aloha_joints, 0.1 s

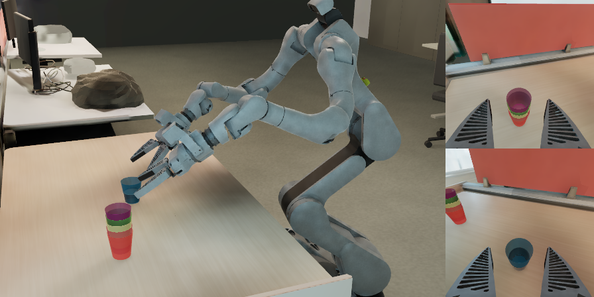R joints -19 -11 -40 -92 37 -53 -15, 695 110 139, 70 44 -57, 53 -85 1, 108. L joints 38 53 -13 -92 -40 57 -17, 686 522 232, 82 -4 -57, -5 -100 -1, 109. Base. Camera 621 1959 865, -11 -93 -34, -99 12 0
[0.667, 0.921, -0.228, -1.610, -0.703, 1.003, -0.292, 0.90, -0.323, -0.186, -0.693, -1.602, 0.651, -0.923, -0.264, 0.90, 0.000, 0.000, 0.000]

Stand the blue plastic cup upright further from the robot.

[0.667, 0.921, -0.228, -1.610, -0.703, 1.003, -0.292, 0.92, -0.359, -0.214, -0.658, -1.717, 0.680, -0.997, -0.299, 0.91, 0.000, 0.000, -0.001]
